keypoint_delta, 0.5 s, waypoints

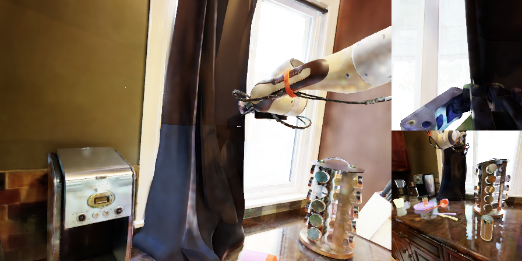R 207 10 1033, -31 49 81, -94 0 -35, 6. Camera 517, 1 10 100, 100 -9 0

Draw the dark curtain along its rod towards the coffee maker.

R440501454483501493495501495
